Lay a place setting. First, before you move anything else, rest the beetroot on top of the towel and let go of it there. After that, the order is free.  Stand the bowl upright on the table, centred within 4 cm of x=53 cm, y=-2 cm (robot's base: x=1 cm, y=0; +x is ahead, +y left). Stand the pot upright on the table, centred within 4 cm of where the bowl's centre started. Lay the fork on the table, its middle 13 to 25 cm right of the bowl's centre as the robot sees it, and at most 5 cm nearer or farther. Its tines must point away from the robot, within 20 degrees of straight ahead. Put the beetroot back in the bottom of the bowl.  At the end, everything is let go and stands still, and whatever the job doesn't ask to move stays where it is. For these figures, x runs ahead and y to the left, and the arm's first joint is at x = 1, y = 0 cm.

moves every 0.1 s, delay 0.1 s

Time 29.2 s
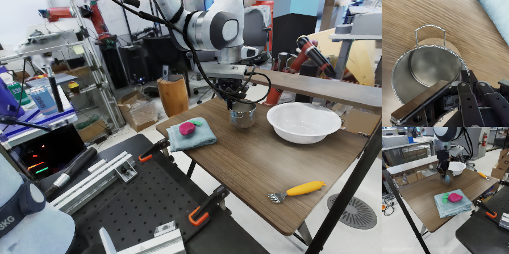C533 R526587408498600502414498552004e465451335

R513507548498531498495
R513508547498529498495
R512507535498522498495
R512508530497516498495
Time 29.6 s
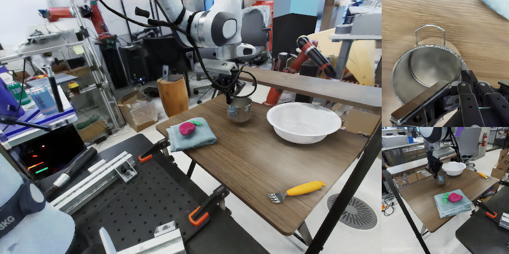C533 R528588421498600502432497573004e465459343

R512509526497512498495
R512508524498510498495
R510508522498509497495
R509507519498507497495
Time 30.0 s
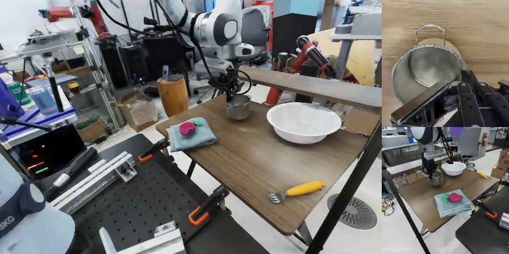C533 R529589429497600502440497580004e465465347

R507505514498506497495
R506506510498505497495
R506508506497504497495
R505510504497503498495
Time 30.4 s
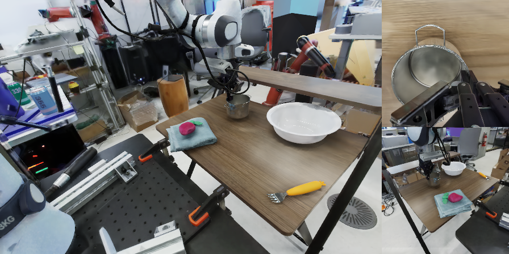C533 R530591433498600502442497582004e465469349

R505511503497503498495
R505512504498503497495
R504509503498503497495
R504506502498503497495
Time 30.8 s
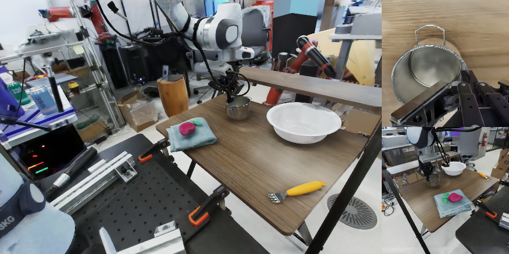C533 R531593434497600501443497582004e466472350

R504503502498503497495
R504501502498503497495
R503500501498503497495
R503501501498503497495
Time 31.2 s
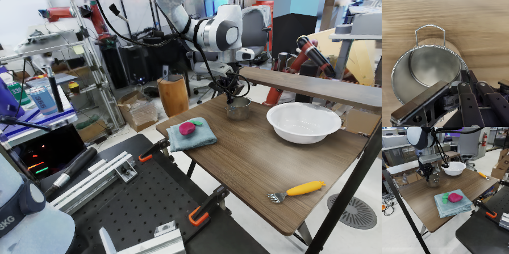C533 R531594434498600501443497582004e466473351

R502501501498502497495
hold
hold
R502500499
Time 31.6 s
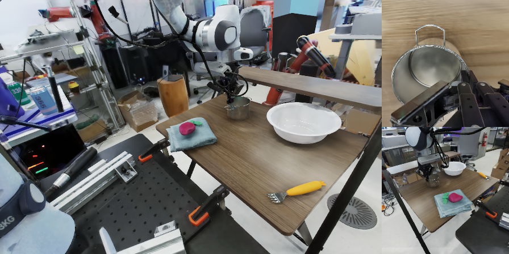C533 R531594435500600500445500583004e465474352

R502500498
R502500498
hold
hold
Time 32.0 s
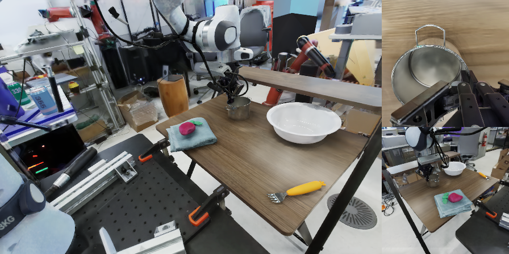C533 R531595434500600500445500584004e465474352

hold
R500500499500499500527
R500500499500499500527
R500500499500499500526
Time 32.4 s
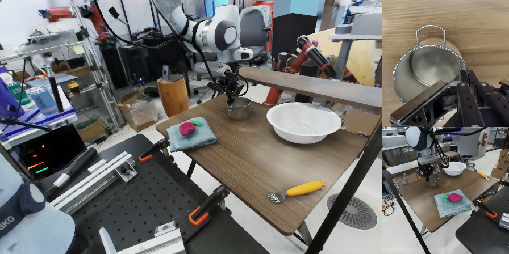C533 R531595434500600500445500584011e465474352

R500500499500499500517
R500500499500500500508
hold
hold
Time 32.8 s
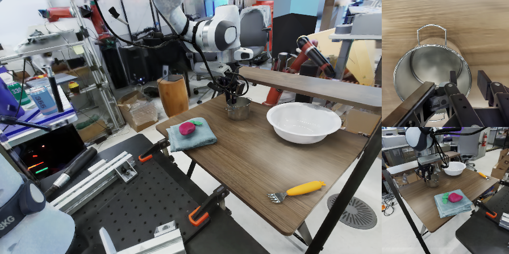C533 R532595434500600499445501583032e465474352

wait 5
R499489500
R499479500
R502471493
R505466486499499500500
R509468474493495497500
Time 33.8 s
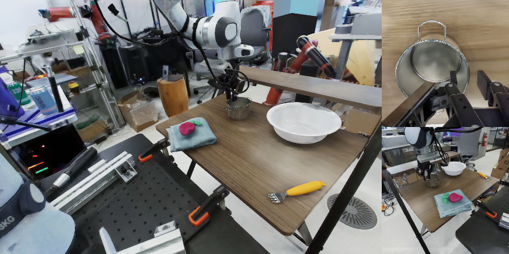C533 R533591435501600500445500583032e465472351

R511474463488490493500
R512481458485486490500
R512486456483484487500
R511488456482484486506
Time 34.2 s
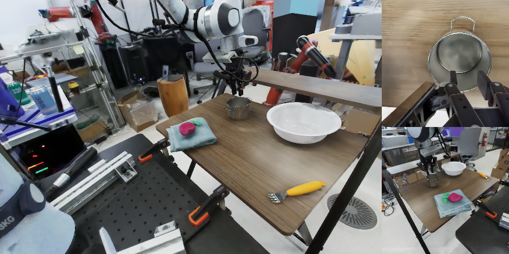C533 R538584427509599491439513578032e463467350

R511488457482483485506
R512488457483483484507
R513488458484484484500
R514489458486484483500
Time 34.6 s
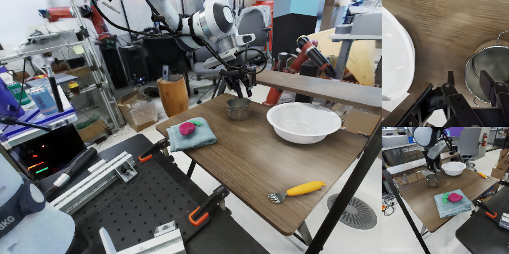C533 R544582415527593475431537563038e459464351

R513490460488485483500
R507491470493489487500
R504493473495492490500
R504493476497493492500
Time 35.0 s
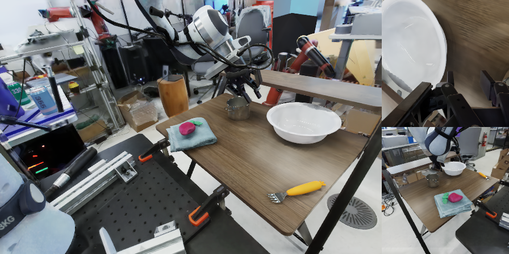C533 R549582405545583468430555546039e454461353

R505493477498494493500
R504493479498495494500
R502493485499497495500
R500495489501498497505
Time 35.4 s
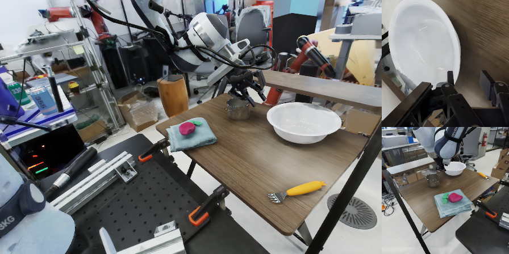C533 R552582399552579467432562539039e452460353

R499497492502499498505
R499498492
R500499492
R501500492
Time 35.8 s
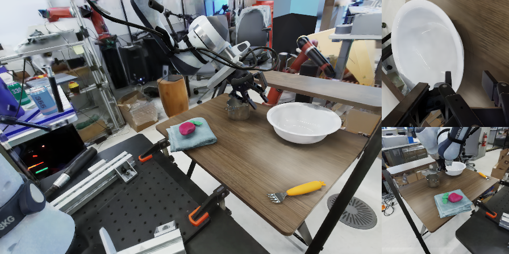C533 R552583397554578467432563538044e452459353

R501499493
R501498496
R500497497
R500496499
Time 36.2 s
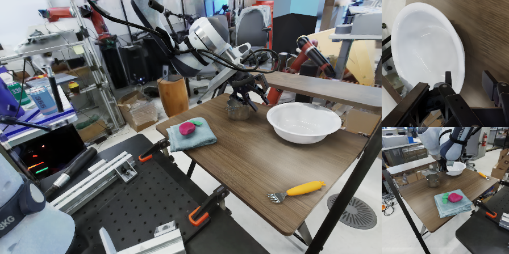C533 R552584395554578467432563538044e452459353

R500496499
R500496499
R500496498
R498496499
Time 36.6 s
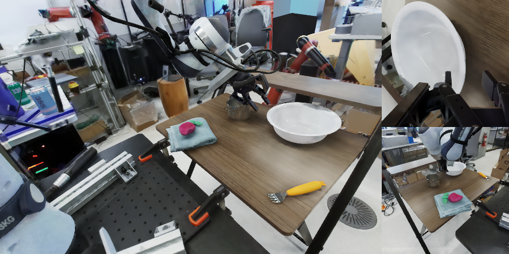C533 R553584395554578468433563539044e452459353

R497496499
R497497500
R499498500
hold
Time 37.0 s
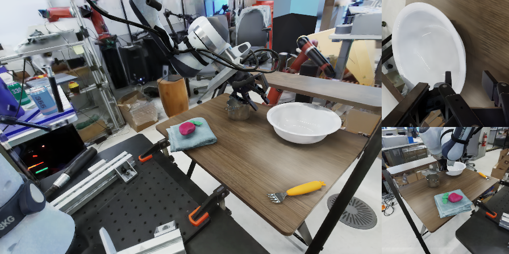C533 R552583395555578469433563539044e451458353

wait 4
R506508498
R511514495
R518525491
R523532489
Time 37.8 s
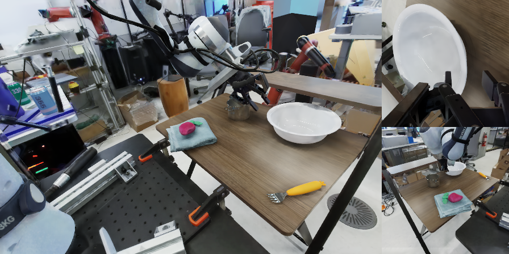C533 R553584394554578468433563539044e451459353

R522530492
R521527497
R521522502
R518516505500499499495
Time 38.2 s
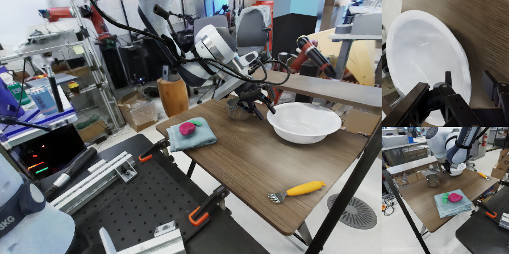C533 R556591389553578468432562540044e455462353

R516513506500499499495
R513510506500499499490
R512509507500499499493
R510508507500499499489
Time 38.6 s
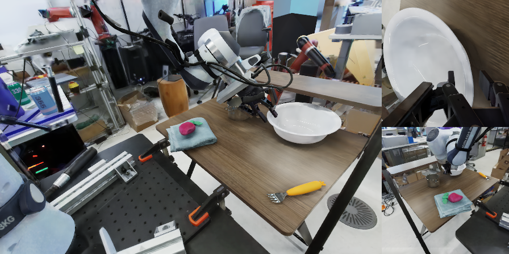C533 R558593389553578468432562540034e456465354

R510507507500499499494
R510507506500499499470
R510507506500499499474
R509507505500499499474
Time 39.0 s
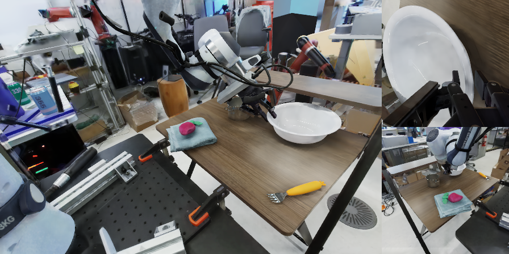C533 R559593389554578468433562539022e456465354

R506505504500499500480
R504503502500500500488
R500504499500500501489
R498504498499500501489
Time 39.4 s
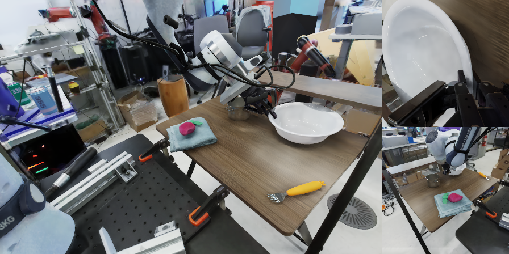C533 R561594391555577469433563539011e457467355

R498503498499500501489
R498503497
R498503497
R498503497
R498503497
R496497496
R494491495
R491486493
R489481492
R489481492
R489481492
R490481492
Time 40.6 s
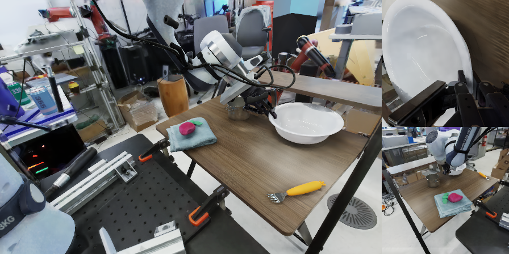C533 R561594391555577469433563538011e457467354

R490482493
R491483494
R492486496
R493491498
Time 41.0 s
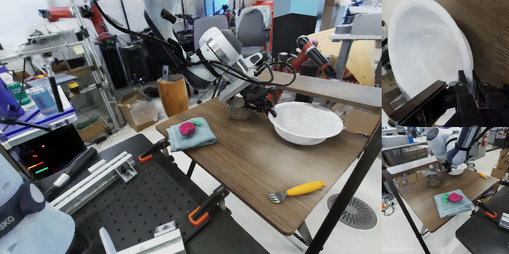C533 R560591389555578469432563538010e456464353

R497494500
R502495502
R505496502
R506497502
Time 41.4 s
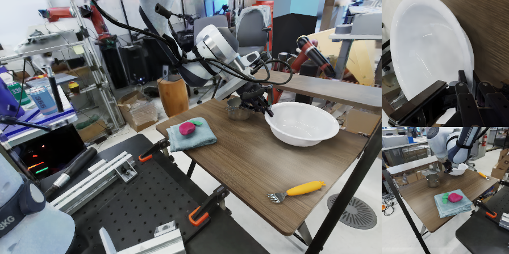C533 R557590389554578469432562538010e455462353

R506498501
R506498501
R506499502
R505499502
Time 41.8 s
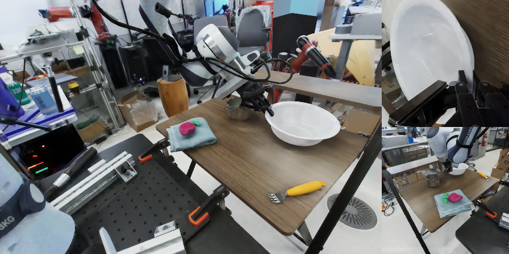C533 R558589388554578468432562538010e455462353

R504500503
R503501502
R502502502
R501503501
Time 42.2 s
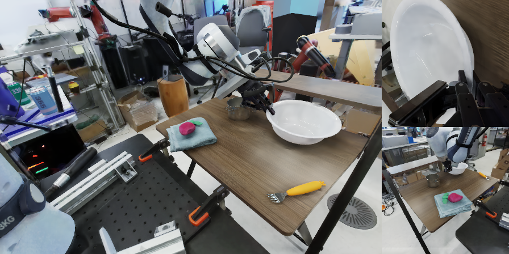C533 R558589389554578469432563539010e455462353

R501503501
R501503501
R501503501
R501502501
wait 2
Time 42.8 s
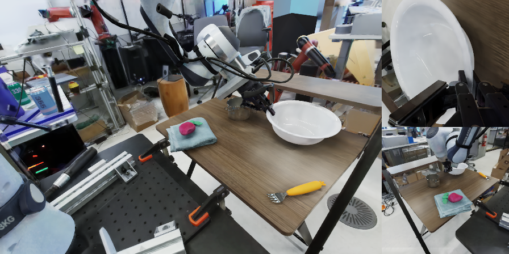C533 R559589389555578468432563538010e455462353

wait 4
R489500496501503500490
R479499493501505500490
R465499489501512500490
R453498486500519500490
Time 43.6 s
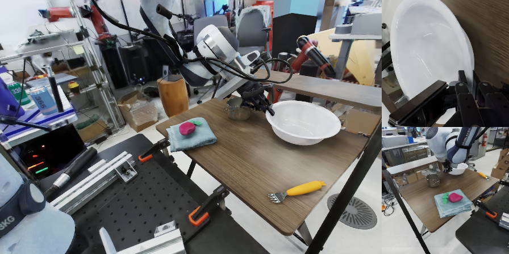C533 R558590389554577467434564540009e454463353

R445496483501524501490
R441495483502527502490
R439495482502528503490
R439495481503529504490
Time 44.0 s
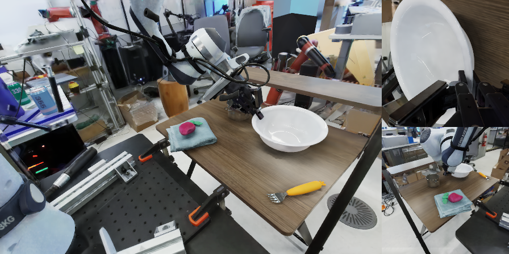C533 R546590386548575455446566552009e450461355

R440497480503529504490
R443498481503528503490
R454499484502521503490
R458501486502516503490
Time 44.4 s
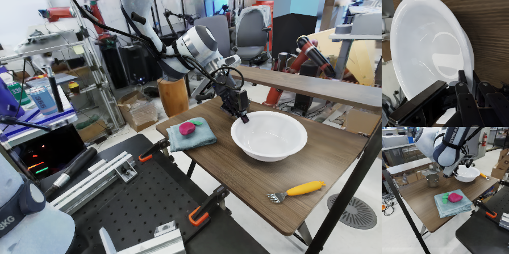C533 R533589382535576445461565565009e447460356

R461502487502513503490
R463502487502511503490
R465501488502510504490
R468500490502508504490
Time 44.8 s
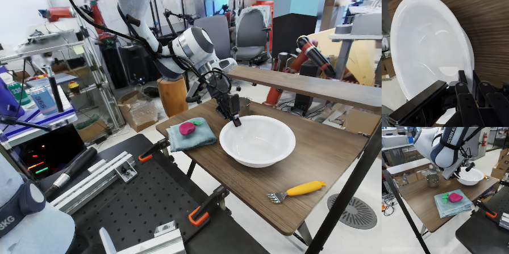C533 R527591380530576442469565569009e446459356

R472501491502507504490
R475503492502505504490
R477505492502504504490
R476508492502504504490
